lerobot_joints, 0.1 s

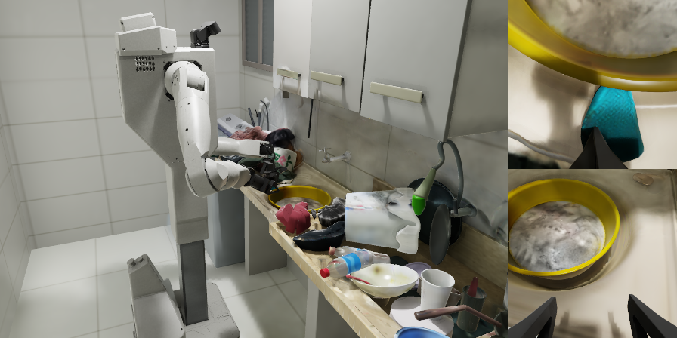R joints 18 -58 40 126 -45 -8 -40, 364 -189 102, 82 18 -54, 24 -97 4, 58. L joints 8 19 -20 -83 -44 35 66, 542 165 -40, 17 -25 -95, -91 -41 -5, 0. Torso joints -87. Base. Head 0 57. Camera -321 -1677 799, 35 87 -34, 93 -37 0
{"right_j1.pos": 18.2, "right_j2.pos": -57.6, "right_j3.pos": 39.6, "right_j4.pos": 125.7, "right_j5.pos": -45.2, "right_j6.pos": -8.4, "right_j7.pos": -39.6, "right_grip.pos": 64, "left_j1.pos": 7.8, "left_j2.pos": 19.1, "left_j3.pos": -20.4, "left_j4.pos": -82.7, "left_j5.pos": -43.9, "left_j6.pos": 35.4, "left_j7.pos": 66.1, "left_grip.pos": 0, "t1.pos": -87.0, "forward.pos": 0.0, "left.pos": 0.0, "turn_left.pos": 0.0, "pan.pos": 0.0, "tilt.pos": 57.5}

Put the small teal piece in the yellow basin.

{"right_j1.pos": 18.2, "right_j2.pos": -57.6, "right_j3.pos": 39.6, "right_j4.pos": 125.7, "right_j5.pos": -45.2, "right_j6.pos": -8.4, "right_j7.pos": -39.6, "right_grip.pos": 65, "left_j1.pos": 7.6, "left_j2.pos": 19.4, "left_j3.pos": -20.2, "left_j4.pos": -83.9, "left_j5.pos": -43.8, "left_j6.pos": 36.4, "left_j7.pos": 67.2, "left_grip.pos": 46, "t1.pos": -87.0, "forward.pos": 0.0, "left.pos": 0.0, "turn_left.pos": 0.0, "pan.pos": 0.0, "tilt.pos": 57.5}
